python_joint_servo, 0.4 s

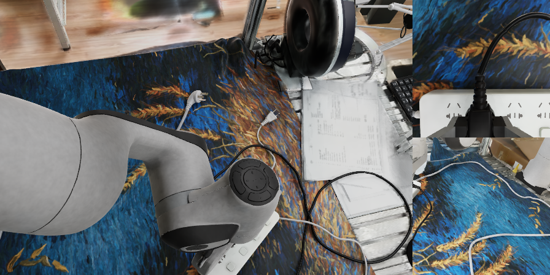R joints -26 41 13 -106 -19 147 -81, 622 -140 81, 2 -3 -100, 81 59 -1, 20. Camera 481 -280 820, 17 43 -88, 97 -23 8
arm.servo_j([-0.446, 0.718, 0.230, -1.857, -0.334, 2.559, -1.407])
arm.gripper.move(0.020)

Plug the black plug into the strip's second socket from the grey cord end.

arm.servo_j([-0.441, 0.755, 0.226, -1.827, -0.337, 2.565, -1.409])
arm.gripper.move(0.000)
